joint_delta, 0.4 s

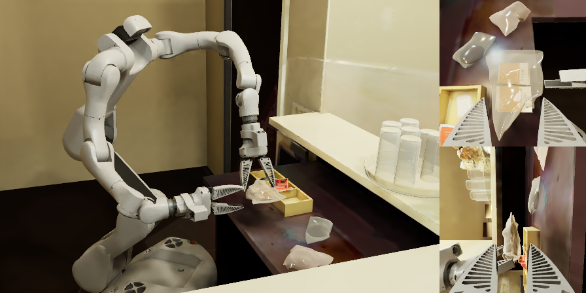R joints -60 -9 29 -80 71 -65 34, 518 -201 114, 79 62 -1, 0 0 -100, 63. L joints -49 11 119 -77 -118 42 12, 562 -103 122, 24 -30 -92, -78 -63 1, 108. Camera 973 -1670 870, -32 88 -34, 94 34 0

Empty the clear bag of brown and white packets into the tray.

R498499497499507504496502 L500501498498503501501493
